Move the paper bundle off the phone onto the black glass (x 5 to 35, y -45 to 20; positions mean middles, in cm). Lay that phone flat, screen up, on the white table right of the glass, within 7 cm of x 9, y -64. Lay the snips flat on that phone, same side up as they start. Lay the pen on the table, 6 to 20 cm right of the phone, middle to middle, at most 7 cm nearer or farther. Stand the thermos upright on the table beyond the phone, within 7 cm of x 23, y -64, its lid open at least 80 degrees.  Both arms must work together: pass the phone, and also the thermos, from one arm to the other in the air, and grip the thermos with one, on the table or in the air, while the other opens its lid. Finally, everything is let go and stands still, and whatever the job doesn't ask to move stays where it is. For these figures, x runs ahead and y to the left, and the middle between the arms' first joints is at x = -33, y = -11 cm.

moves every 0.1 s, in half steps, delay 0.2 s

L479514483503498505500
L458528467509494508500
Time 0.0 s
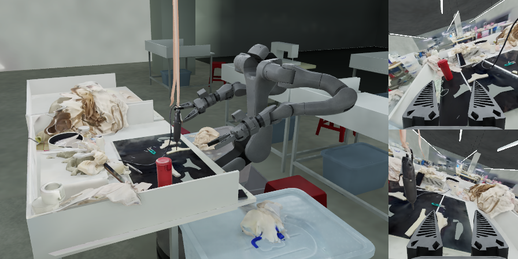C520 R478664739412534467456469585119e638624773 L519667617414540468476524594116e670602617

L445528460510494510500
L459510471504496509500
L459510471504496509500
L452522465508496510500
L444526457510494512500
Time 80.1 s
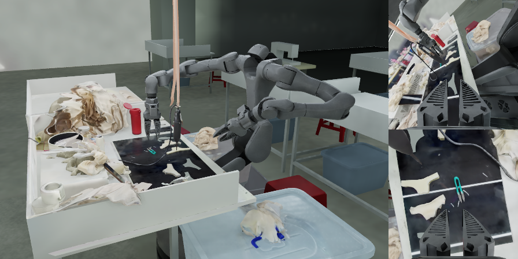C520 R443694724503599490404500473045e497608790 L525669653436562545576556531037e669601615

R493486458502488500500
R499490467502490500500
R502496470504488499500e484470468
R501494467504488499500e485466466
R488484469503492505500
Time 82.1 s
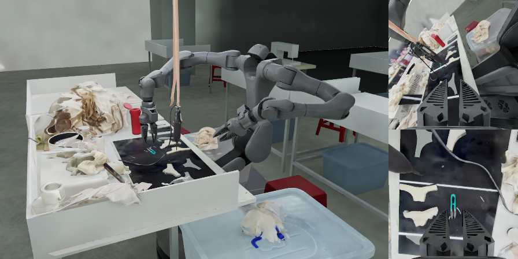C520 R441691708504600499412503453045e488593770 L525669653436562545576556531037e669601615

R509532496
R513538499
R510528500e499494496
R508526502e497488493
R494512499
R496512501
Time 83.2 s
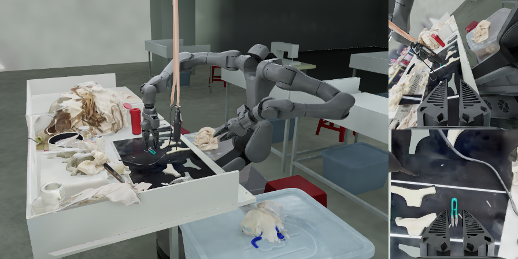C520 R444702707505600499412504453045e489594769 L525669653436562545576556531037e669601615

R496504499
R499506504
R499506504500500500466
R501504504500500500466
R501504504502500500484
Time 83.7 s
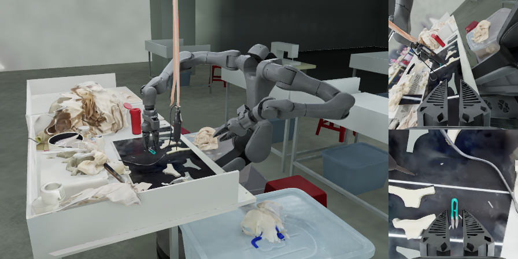C520 R443703706504600498412503452028e488593768 L525669653436562545576556531037e669601615

R501504504502500500495
R499504506502502500495
R498504508502502500494
R498504508500502500504
R498504508
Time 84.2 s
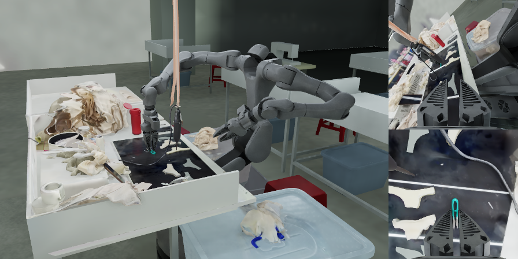C520 R443703706504600498412502452017e488593768 L525669653436562545576556531037e669601615

R499504506
R501504504
R501504504
R501504504
R501504504
R501504504
R501464513502498498500
R502426519502494498500
R498436540500486502500
R497470563499478504500
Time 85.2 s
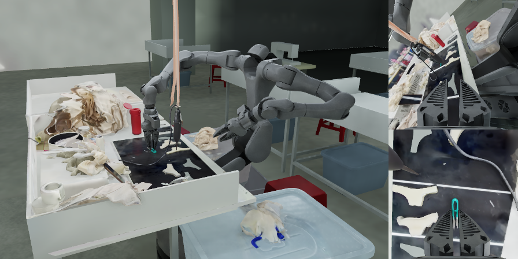C520 R444697708505600499413504451017e489590772 L525669653436562545576556531037e669601615

R503486574500476502500
R504488570498476500500
R503490572498476500500e520472561
R503492574500476500500e523472558
R494486540499484504500
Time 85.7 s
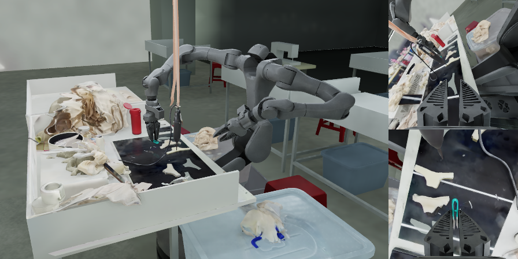C520 R446694727505600501425505434017e492584786 L525669653436562545576556531037e669601615

R497490542498484502500
R503494562500478500500
R505494573500476500500
R503494546498486502500
R502494547498486502500e520482531
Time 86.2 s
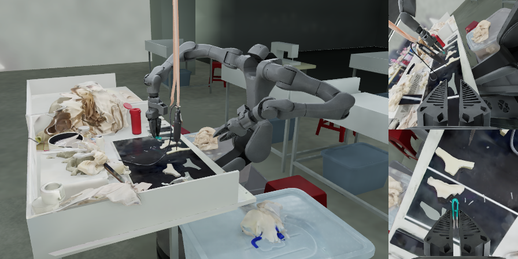C520 R445693742504600501439504421017e497581797 L525669653436562545576556531037e669601615

R503496562500478500500e524482534
R496486567500474502500
R495492544500484502500
R499496545498486502500
R497498561498478502500
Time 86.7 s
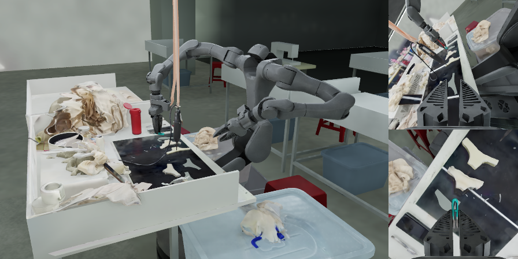C520 R446692756505600502452504412017e503580806 L525669653436562545576556531037e669601615

R501498574500476500500
R498498547500486500500
R498498547498486502500
R499500563500478502500e519496518
R503500574500476500500e517498516
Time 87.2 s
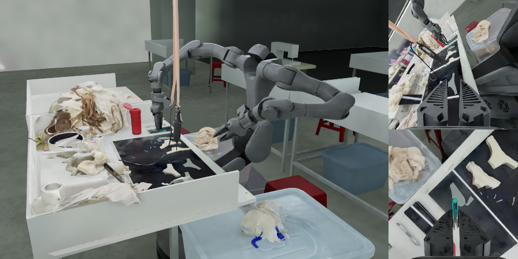C520 R446693770504600502468503405017e507581811 L525669653436562545576556531037e669601615

R493492543500484502500
R498498547500486500500
R499500563500478500500
R501500574498476500500
R501498543498486500500
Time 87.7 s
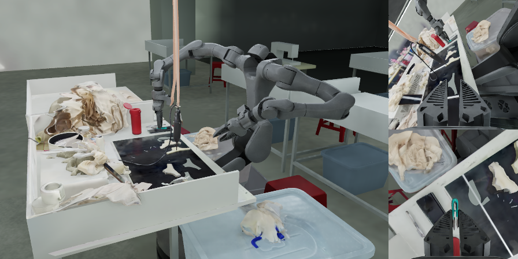C520 R445694786503600504487504401017e511581814 L525669653436562545576556531037e669601615

R503502542500486500500
R500504549500482500500
R506506548498484498500
R506506540500488500500
R503504523500494500500
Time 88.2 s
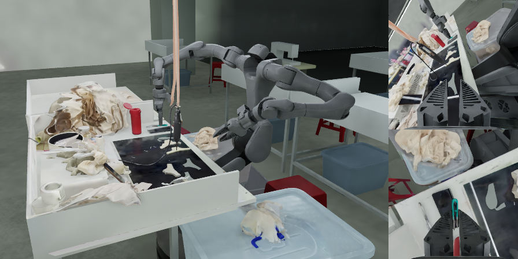C520 R445694798502600503503503400017e512583816 L525669653436562545576556531037e669601615

R502510509e496486497
R499518506500498500500e493484494
R481508504
R487508503500498502500
R496512507
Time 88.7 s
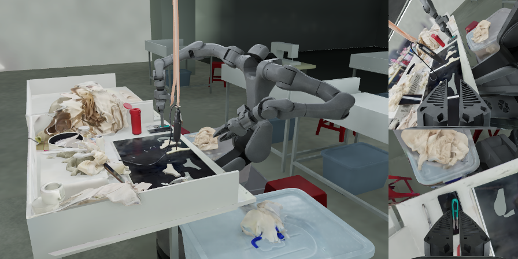C520 R445697801503600503507503400017e512583816 L525669653436562545576556531037e669601615

R499512506
R495510503
R493508503e496484497
R491508502e496482497
R482496496
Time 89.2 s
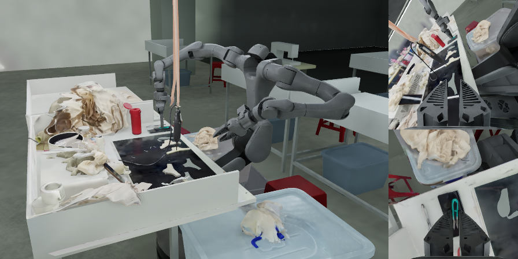C520 R447702803505600503507503400017e512583815 L525669653436562545576556531037e669601615

R490498498
R494498501
R494498501
R496498501
R496498501
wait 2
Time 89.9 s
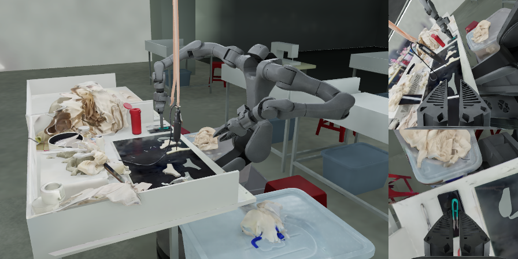C520 R445701802503600503507503400017e511581815 L525669653436562545576556531037e669601615

hold
hold
hold
R500496500500498500500
R500492500
R503490496500496500500
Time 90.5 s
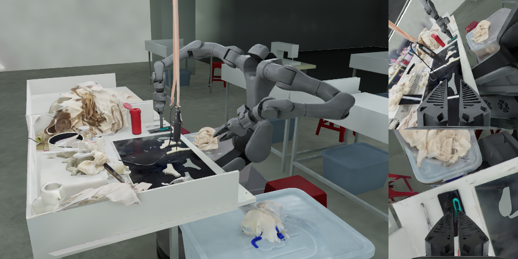C520 R445701803503600503507503400009e511581815 L525669653436562545576556531037e669601615

R505492497
R505494497500492498528
R503494495500486498528e493482492
R502492490500488500515e493480492
R492492488500486502500
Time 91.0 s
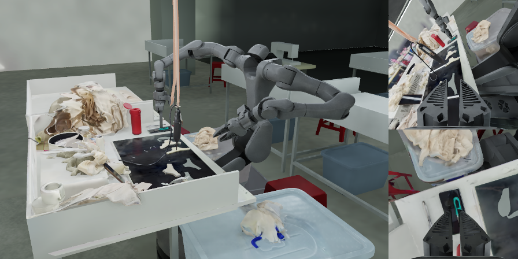C520 R445700802503600503513503401034e511580815 L525669653436562545576556531037e669601615

R491496486500482502500
R497500487500486500500
R499504485498488498500
R500506490500488498500
R501506494500494500500
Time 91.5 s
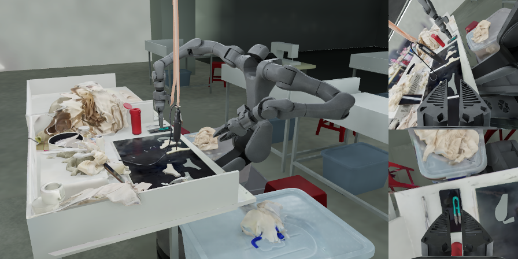C520 R443699800502600503525503403036e510577814 L525669653436562545576556531037e669601615

R501508494
R499508496
R501508496
R501506496
R499506496
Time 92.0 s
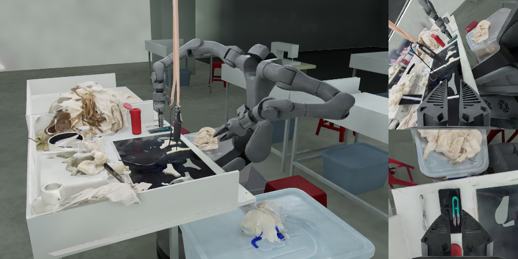C520 R443701800501600504527503404036e509578813 L525669653436562545576556531037e669601615

R499506496
R499506496
R496504497
R496504497
R496504497
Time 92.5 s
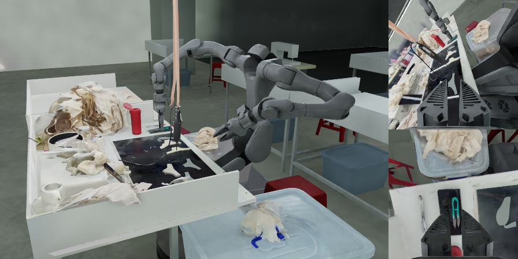C520 R444702799502600504527503404036e509578813 L525669653436562545576556531037e669601615

R496504497
R496502497
R496502497
R497502495
R500500500
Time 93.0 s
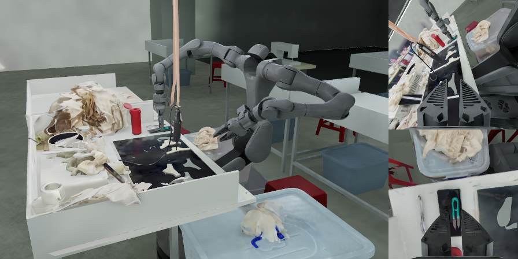C520 R444703799502600504527503404036e509579813 L525669653436562545576556531037e669601615

hold
R500498500
hold
R500498498500500500475
R500500498500500500475
R500500498500500500490
R500500498500500500493
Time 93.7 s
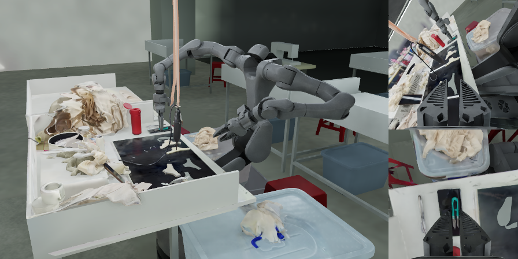C520 R444703800501600504527503404019e509579813 L525669653436562545576556531037e669601615

R500500498500500500493
R500500498500500500493
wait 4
R500488500
R500478502
R498484510
R499494516
R501500516
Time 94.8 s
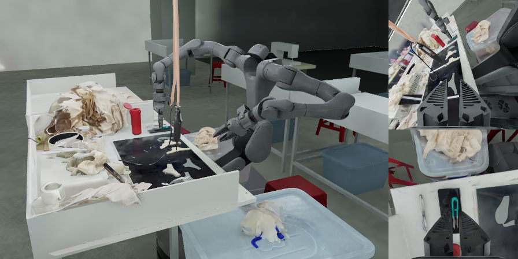C520 R443700800501600503527503404019e510578813 L525669653436562545576556531037e669601615

R503506513
R504510509
R505514507
R503514507
R501510506
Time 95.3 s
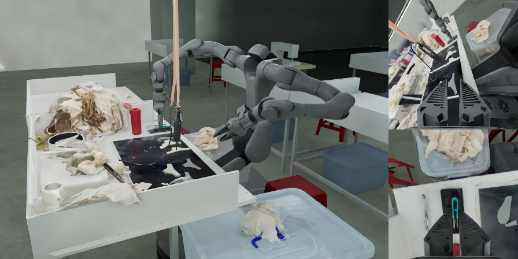C520 R443701802501600503527503404019e510578813 L525669653436562545576556531037e669601615

R499506504
R499504504
hold
hold
hold
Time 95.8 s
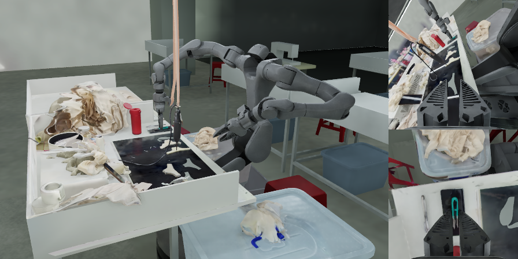C520 R443703802501600504527503404019e509579813 L525669653436562545576556531037e669601615

hold
hold
hold
R500500500500500500526
R500500500500500500526
R500500500500500500517
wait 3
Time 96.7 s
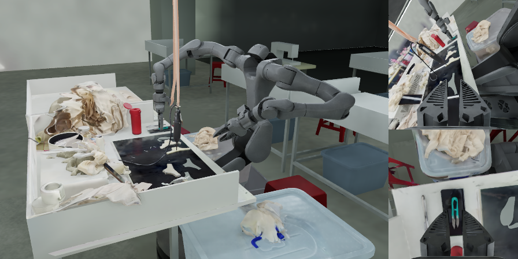C520 R443703802501600504527503404043e510578813 L525669653436562545576556531037e669601615

hold
R502460498
R502420498
R509400486498500500528
R516400475498500500528
R520402472498500500515
R520402472
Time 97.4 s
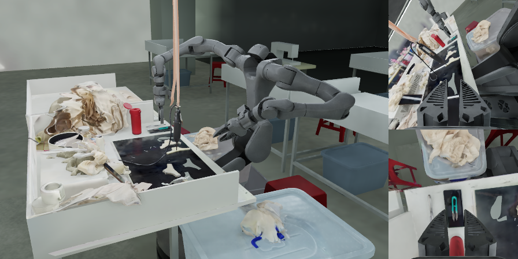C520 R445686801502600504527503404067e512573815 L525669653436562545576556531037e669601615

R512438482
R502474492e504480501
R505496497e502488498
R497494493
R499496494
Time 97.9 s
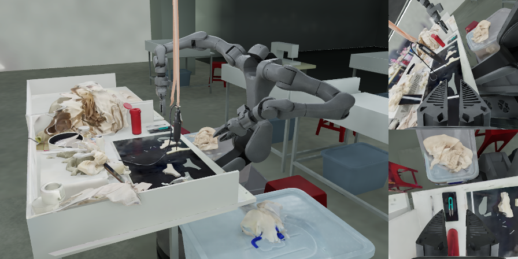C520 R447674798502600504527503404069e514568816 L525669653436562545576556531037e669601615

R501496494
R501498496
hold
hold
hold
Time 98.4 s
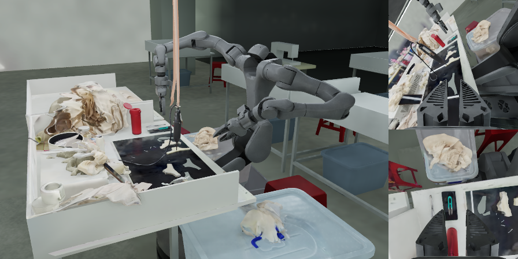C520 R447674797502600503527503404069e514567816 L525669653436562545576556531037e669601615

hold
hold
hold
hold
hold
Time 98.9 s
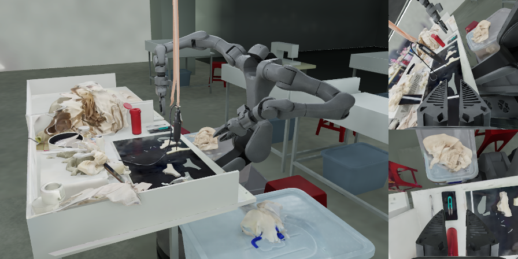C520 R447674797502600503527503404069e514567816 L525669653436562545576556531037e669601615

hold
hold
hold
hold
hold
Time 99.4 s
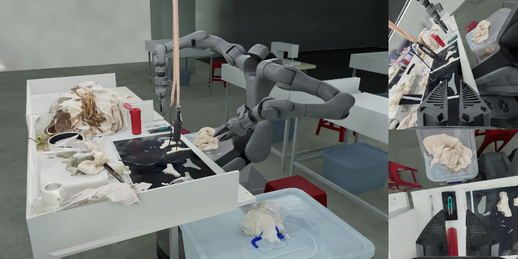C520 R447674797502600503527503404069e514567816 L525669653436562545576556531037e669601615

done
